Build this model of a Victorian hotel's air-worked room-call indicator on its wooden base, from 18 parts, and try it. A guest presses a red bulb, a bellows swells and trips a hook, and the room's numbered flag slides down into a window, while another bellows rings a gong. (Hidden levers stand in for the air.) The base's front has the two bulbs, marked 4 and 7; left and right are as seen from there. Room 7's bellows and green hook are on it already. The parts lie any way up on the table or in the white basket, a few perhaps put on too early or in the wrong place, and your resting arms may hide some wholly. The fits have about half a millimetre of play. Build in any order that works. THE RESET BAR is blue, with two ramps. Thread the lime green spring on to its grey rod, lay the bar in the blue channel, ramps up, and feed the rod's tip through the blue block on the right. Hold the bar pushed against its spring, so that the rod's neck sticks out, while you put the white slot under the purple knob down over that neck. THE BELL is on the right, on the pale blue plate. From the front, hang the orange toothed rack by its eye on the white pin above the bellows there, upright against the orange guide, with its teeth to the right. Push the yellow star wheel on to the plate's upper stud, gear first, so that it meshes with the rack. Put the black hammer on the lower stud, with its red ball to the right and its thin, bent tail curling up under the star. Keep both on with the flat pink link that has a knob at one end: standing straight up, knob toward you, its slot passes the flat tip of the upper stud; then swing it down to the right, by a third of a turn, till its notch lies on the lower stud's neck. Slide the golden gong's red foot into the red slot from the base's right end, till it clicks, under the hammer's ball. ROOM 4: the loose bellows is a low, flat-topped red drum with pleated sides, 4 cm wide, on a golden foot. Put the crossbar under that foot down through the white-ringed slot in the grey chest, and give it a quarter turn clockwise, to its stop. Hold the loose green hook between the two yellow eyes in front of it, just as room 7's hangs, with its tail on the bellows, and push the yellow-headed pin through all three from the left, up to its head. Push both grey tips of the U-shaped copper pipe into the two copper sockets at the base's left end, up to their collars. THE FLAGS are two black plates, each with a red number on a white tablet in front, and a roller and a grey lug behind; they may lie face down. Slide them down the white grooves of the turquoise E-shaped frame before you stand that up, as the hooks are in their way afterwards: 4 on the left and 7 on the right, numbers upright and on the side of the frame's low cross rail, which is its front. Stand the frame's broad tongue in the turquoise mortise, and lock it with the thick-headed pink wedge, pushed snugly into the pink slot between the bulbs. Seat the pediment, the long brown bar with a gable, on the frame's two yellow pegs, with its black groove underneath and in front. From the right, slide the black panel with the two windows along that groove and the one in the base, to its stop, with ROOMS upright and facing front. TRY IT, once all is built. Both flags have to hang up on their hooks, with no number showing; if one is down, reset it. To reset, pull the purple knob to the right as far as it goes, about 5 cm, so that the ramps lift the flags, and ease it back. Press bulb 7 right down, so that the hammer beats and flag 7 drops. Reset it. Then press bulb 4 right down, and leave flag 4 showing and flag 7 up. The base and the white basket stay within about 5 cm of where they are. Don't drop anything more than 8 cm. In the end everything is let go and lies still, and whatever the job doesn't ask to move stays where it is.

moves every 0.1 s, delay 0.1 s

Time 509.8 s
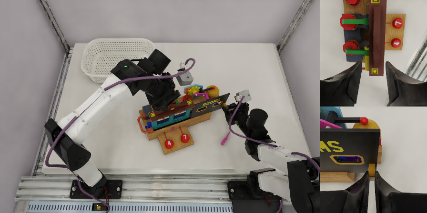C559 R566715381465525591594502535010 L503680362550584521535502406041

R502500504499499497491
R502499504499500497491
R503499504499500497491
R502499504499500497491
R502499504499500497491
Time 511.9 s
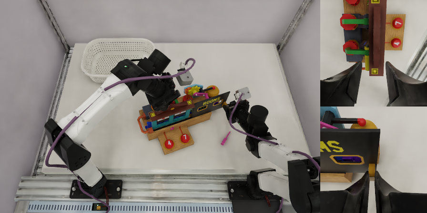C559 R566715382466527590593499536010 L503680362550584521535502406041

R489500495
R488501494
R500500500500500500491
R500500500500500500491
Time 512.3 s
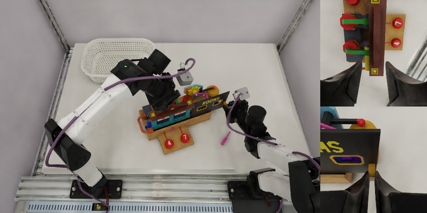C559 R566715382468527591594498533010 L503680362550584521535502406041

hold
R497500499
R501501499501498501491
R504502499502497502491
R504502499502497502491
R503501498502498501491
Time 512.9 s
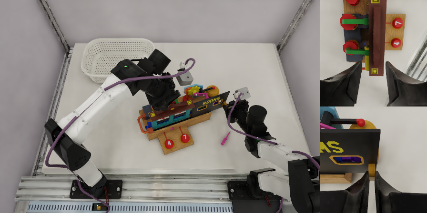C559 R566715383466527590594500535010 L503680362550584521535502406041

R501501497
R501501496
R501501496
R501501496
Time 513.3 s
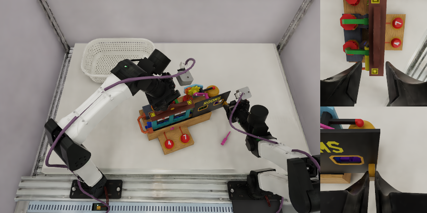C559 R567715383466527590593499535010 L503680362550584521535502406041

R500501496
R499501497
R499501497
R499501498
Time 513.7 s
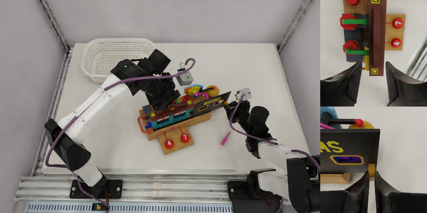C559 R567715383466525591594499535010 L503680362550584521535502406041

R499502498
R499501499
R499501499
R499501499
R499501499
R499501499
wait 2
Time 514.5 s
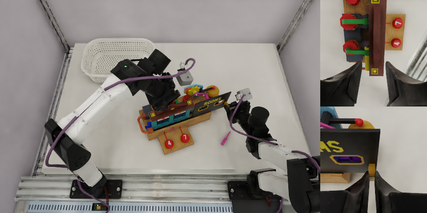C559 R567715382466525591594499535010 L503680362550584521535502406041

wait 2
R498501499
R496501499499499500491
R496501499
R496501499
R496501499
R495501498
R492501497
R490501497
R488501496
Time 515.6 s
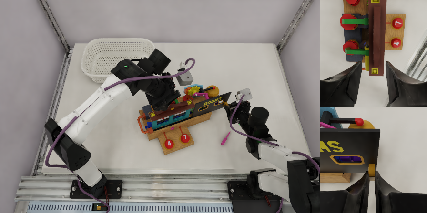C559 R566715382466525591594499535010 L503680362550584521535502406041

R489501496
R489501496
R489501496
R489502496
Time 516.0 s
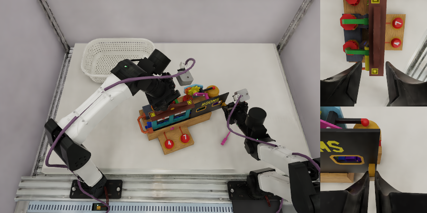C559 R564715381466526591593499535010 L503680362550584521535502406041

R489502496
R490501496
R489501496499499501491
R489501496
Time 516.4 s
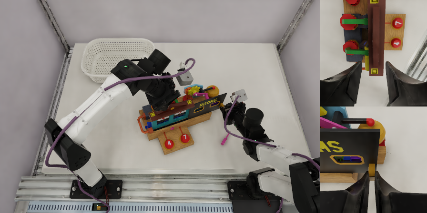C559 R562715380466526590593499535010 L503680362550584521535502406041

R489501496
R491501496
R493501497
R494501498
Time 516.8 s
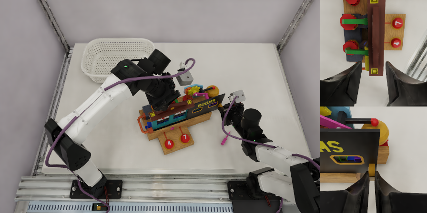C559 R561715380466526590594499535010 L503680362550584521535502406041

R494501498
R494501498
R494501498
R495501498
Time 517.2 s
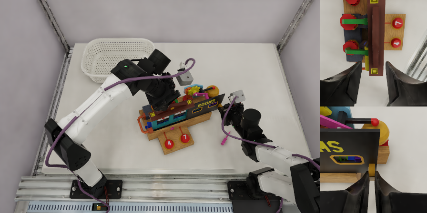C559 R560715380466526590594499535010 L503680362550584521535502406041

R497501499
R498501499
R498501499
R498501499
hold
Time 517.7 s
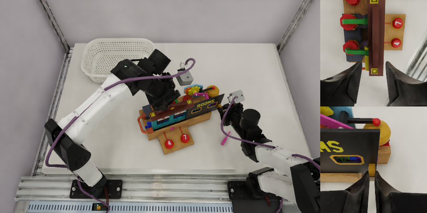C559 R560715380466526590594499535010 L503680362550584521535502406041

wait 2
R496501498
R493501497
R492501497500499501491
R492501497
R492501497
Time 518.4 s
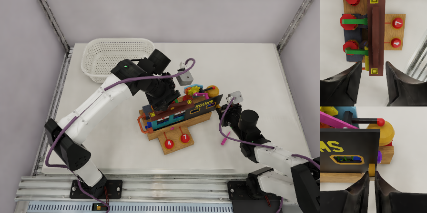C559 R558715379466526590593499536010 L503680362550584521535502406041

R492501497
R491501497
R491501497
R491501497
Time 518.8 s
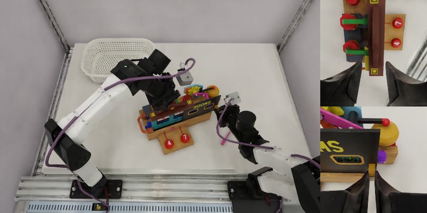C559 R556715378465525590593499536010 L503680362550584521535502406041

R491501497500500502491
R491501497
R492500497
R492500497
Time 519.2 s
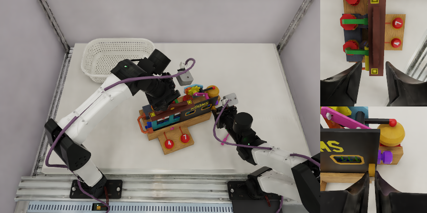C559 R553715377465525590593499536010 L503680362550584521535502406041

R492501497
R492500497
R491500497
R491500497
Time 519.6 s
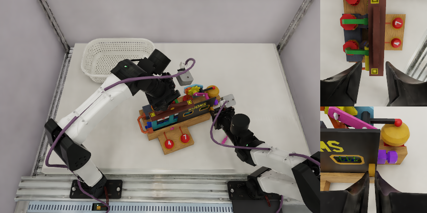C559 R551715376465524591593499536010 L503680362550584521535502406041

R491500497
R490500498
R489500497
R489500498
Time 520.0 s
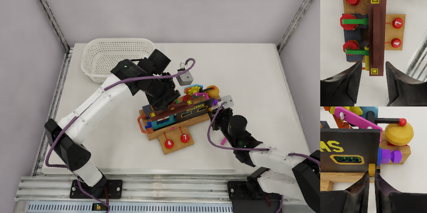C559 R549715375466524591594499535010 L503680362550584521535502406041

R489500498
R489500498
R489500498
R488500498
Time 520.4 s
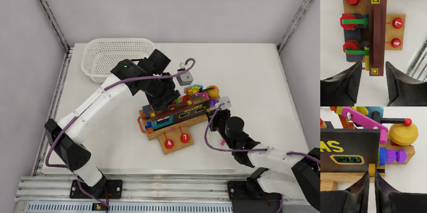C559 R547715374466523591594499535010 L503680362550584521535502406041

R487500497498498501491
R485500497498497501491
R483500496497496501491
R500500500500500500491
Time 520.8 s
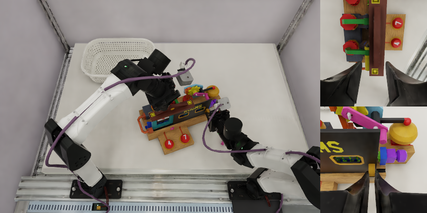C559 R547715374469523592595499532010 L503680362550584521535502406041

hold
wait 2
R501500501498499500491
R503500503496498499491
R504501504496498499491
